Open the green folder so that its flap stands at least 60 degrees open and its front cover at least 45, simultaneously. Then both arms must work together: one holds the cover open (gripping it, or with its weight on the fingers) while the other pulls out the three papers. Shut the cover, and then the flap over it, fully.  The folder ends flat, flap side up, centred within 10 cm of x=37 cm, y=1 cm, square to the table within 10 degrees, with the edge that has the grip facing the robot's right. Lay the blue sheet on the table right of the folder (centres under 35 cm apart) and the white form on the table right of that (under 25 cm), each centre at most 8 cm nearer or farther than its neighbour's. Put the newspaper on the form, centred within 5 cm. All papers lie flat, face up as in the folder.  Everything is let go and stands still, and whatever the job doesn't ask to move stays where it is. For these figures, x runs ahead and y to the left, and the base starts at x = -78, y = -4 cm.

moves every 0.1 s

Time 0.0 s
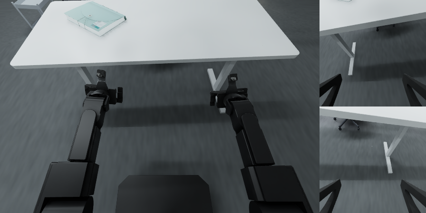C560 R573634347506556582599486502099e582607230 L442631350492553584599515500099e435607232

R498493497499499502460 L493496499497499499460 B500500498
R496484497498498504460 L487492499494499499460
R493464491496497510460 L469480499490498498460
R493450485493497514460 L451469499485497498479
R494433483494496515476 L434456502484495500495
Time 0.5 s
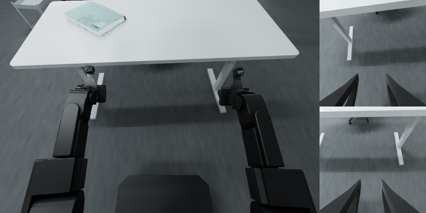C560 R568625340491568572600506507027e583607230 L430629345494573568600508501044e428604235

R492427482494495516492 L433453502483495499500
R492423483494495516500 L434457500481495498500
R492420486495496517500 L433461498480495498500
R492420487496496517500 L431465497479494498500
R490424484495496517500e578461531 L431470495477493497500
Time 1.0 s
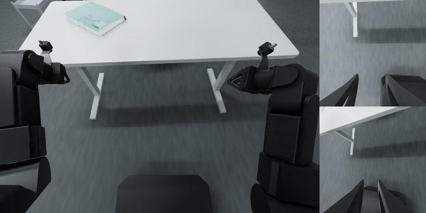C560 R561594329457572555588547508023e588603238 L403610343501593538600497506044e408589249

R492427481493494514500e605440532 L436472496478494496500e405399517
R495432475493490508500 L423476486474496508500
R486435480495493512500 L445484490482496504500
R483443480494493513500e534457526 L469494494489498502500
R492459485497494507500e526466517 L488505495493499500500
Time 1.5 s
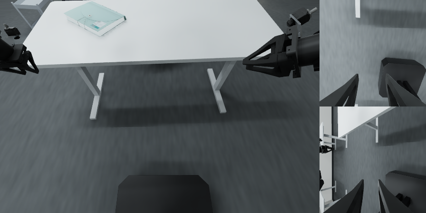C560 R556567319434565536571570504023e619581251 L381599342501599514599497511044e381554255

R500472493501498502500 L491504496496499502500e493480503
R495488495 L493497498e494483501
R495493498e503495503 L489495496498500504500
R496494499e503495503 L495497498
R498495498 L497498500
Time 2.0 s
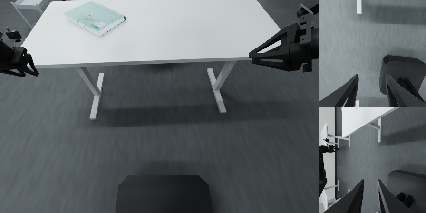C560 R556561318432564536569572504023e622576253 L380601340500600510599499511044e379550256

R499496498 L498498500
R499496498 L498498500
R499497499 L498499500
L498500499
L498500499
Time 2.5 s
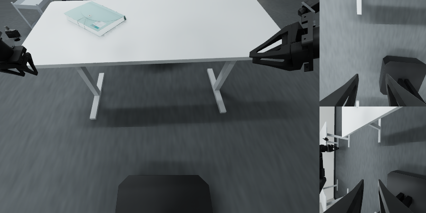C560 R556560317432564536570571506023e623576254 L380600340500599510599499511044e379550256

L498500499
hold
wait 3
B505500500
B510500499
B515500499
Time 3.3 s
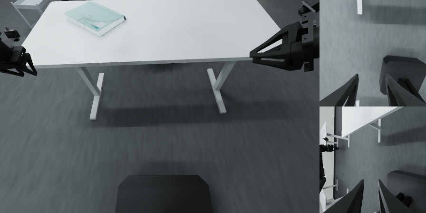C559 R554556317432564537570571506023e621572253 L378596341499600510599500511044e377546257

B519500499
B520500499
B520500499
B520500500
B520500500
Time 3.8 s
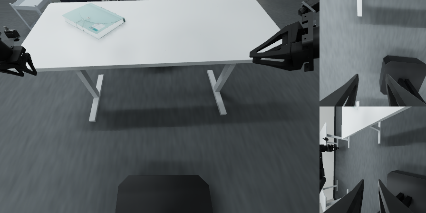C559 R554559319432564537570571506023e621574255 L378599344499600510599500511044e377548259

B521500499
B521500499
B521500499
B521500499
B521500499
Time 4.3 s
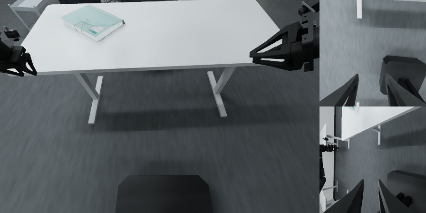C560 R555561319432564536570571506023e622577255 L378601342499600510599500511044e378551258

B520500500
B520500500
B520500499
B521500499
B521500499
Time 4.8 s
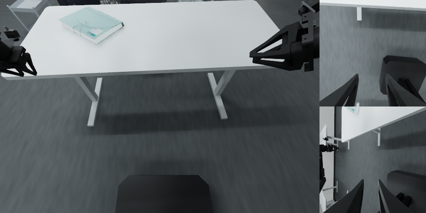C560 R555560319432564536570571506023e622576255 L378601343499600510599500511044e378550259

B521500500
B521500500
B521500499
B520500499
B520500499
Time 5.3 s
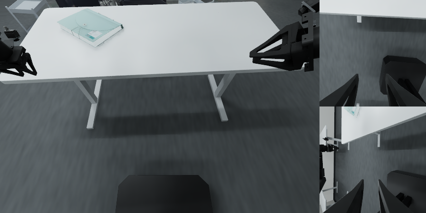C560 R553562319432564536570571506023e620578256 L376602343499600510599500511044e376552259

B520500499
B520500500
B521500500
B521500499
B521500499
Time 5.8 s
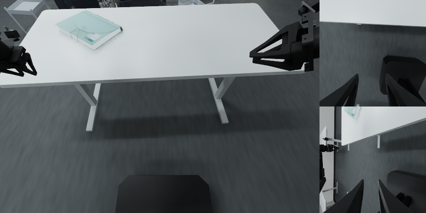C560 R555558319432564536570571506023e622574255 L379598343499600510599499511044e378548258

B521500500
B521500499
B520500499
B520500499
B520500499
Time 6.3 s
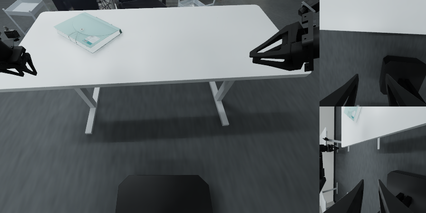C560 R557561320432564536570571506023e624577255 L381601344499600510599499511044e380551260

B520500500
B521500499
B521500499
B521500499
B521500499
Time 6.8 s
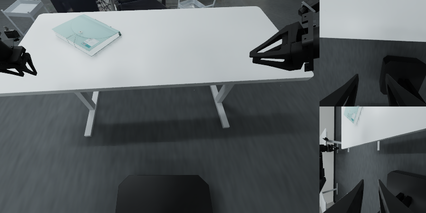C559 R555560319432564537570571505023e622576254 L379600343499600510599499510044e378550259

B521500500
B521500500
B521500499
B520499499
B520499499
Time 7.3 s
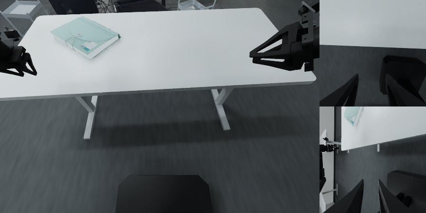C560 R558560317432564536570571506023e625576253 L381601339499600510599499512044e381550255

B520499499
B520499500
B521499500
B521499499
B521499499
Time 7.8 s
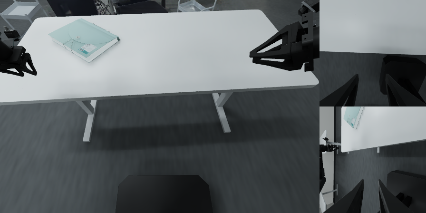C560 R552560318432564537570571506023e619576253 L376600342499600510599499511044e375550258

B521499499
B521499499
B520499500
B520499500
B520499499
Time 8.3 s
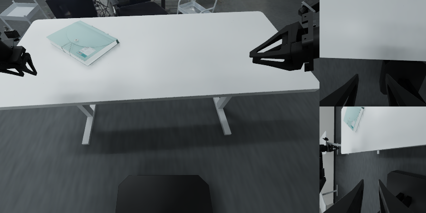C559 R556559320433564537570571505023e622575255 L380600346500600510600499510044e378549262

B520499499
B521499499
B521499499
B521499499
B521499500
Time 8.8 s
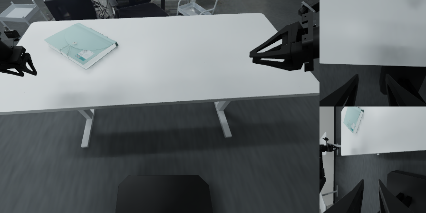C560 R556560318432564537570571505023e622575254 L379600344500600510599499510044e378549260

B521499500
B521498499
B520498499
B520498499
B520499499
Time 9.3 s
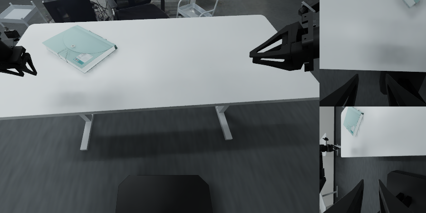C560 R554558320432564537570571505023e621574255 L378599344499600510599499510044e377548260

B521499500
B521499500
B521499499
B521499499
B521499499
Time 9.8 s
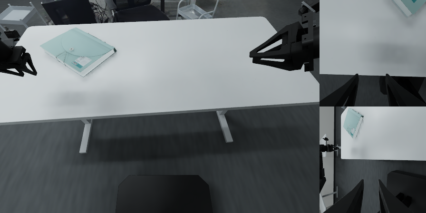C559 R558558317433564538570571504023e624574252 L382599345500600510600499509044e380548261

B520499499
B520499500
B520498500
B520498499
B521498499
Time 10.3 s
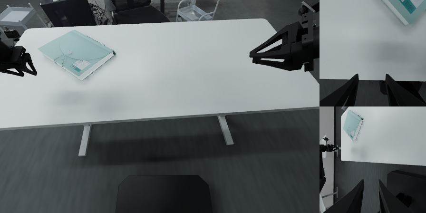C559 R555560321432564536570571506023e622576257 L378600344499600510599499511044e378550260

B521499499
B521499499
B521499499
B521499500
B521499500
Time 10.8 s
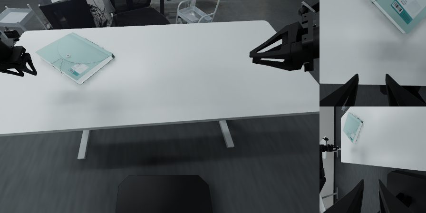C560 R556559317432564537570571506023e622575253 L380599341499600510599499511044e379548257

B521499499
B520498499
B520498499
B520498499
B521499500
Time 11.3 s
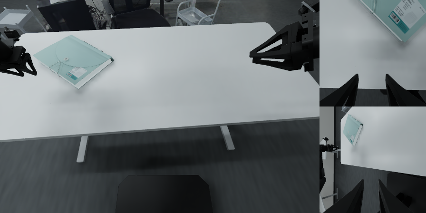C560 R551561320432564537570571505023e617577255 L374602345500600510599499510044e373551261

B521499500
B521499499
B521499499
B521499499
B521499499
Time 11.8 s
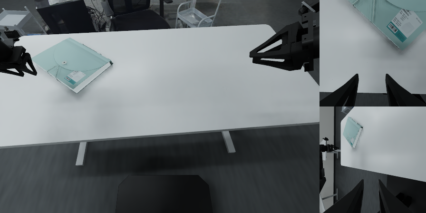C559 R555558321432564536570571506023e622574257 L379598345499600510599499511044e378548261

B520499500
B520498500
B520498499
B520498499
B521498499
